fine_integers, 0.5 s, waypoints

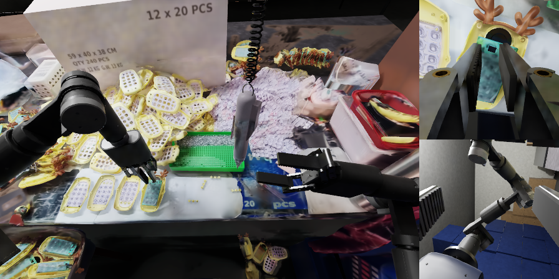R 421 -118 280, 1 97 25, 4 25 -97, 72. L 498 181 52, -6 -7 -100, 26 -96 5, 16. Camera 262 -34 597, 57 5 -82, 4 -100 -4
42124,-11825,28040,-13140,-183,-398,7248,49757,18052,5192,30499,3989,-1008,1561

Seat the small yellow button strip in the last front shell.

42129,-11831,28049,-13149,-184,-308,7480,50073,4224,4391,30911,-4225,-391,1622
